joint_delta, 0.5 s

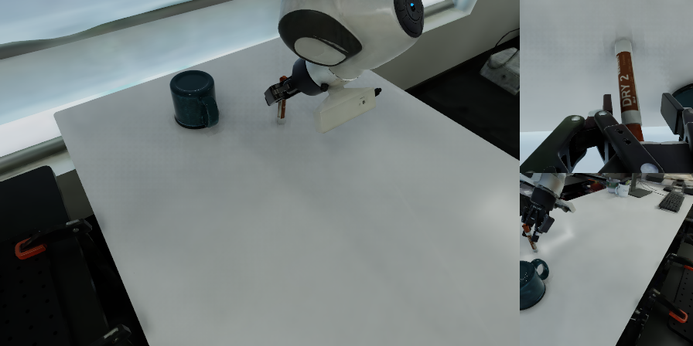R joints 6 47 -6 -92 56 122 -128, 663 158 74, -3 66 -75, -100 -3 2, 50. Camera 284 -313 506, 38 54 -75, 83 -56 2

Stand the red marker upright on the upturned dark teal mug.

R502516503512517509490501
